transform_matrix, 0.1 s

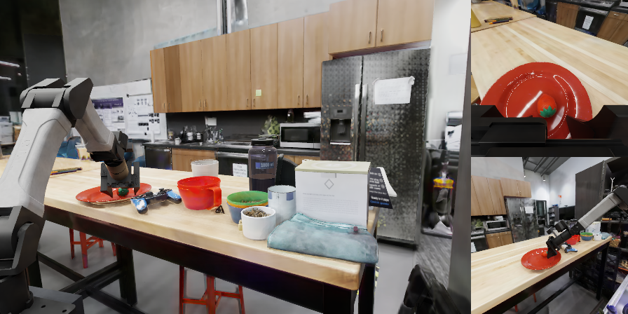R 541 221 20, 69 43 -58, 52 -85 -1, 74. Camera -252 -437 279, 95 28 -15, 28 -96 -4
matrix: 0.498 0.521 0.693 0.541 0.293 -0.853 0.431 0.221 0.816 -0.012 -0.578 0.020; gripper: 0.074

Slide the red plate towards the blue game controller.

matrix: 0.538 0.514 0.668 0.531 0.311 -0.858 0.410 0.189 0.783 -0.013 -0.621 0.005
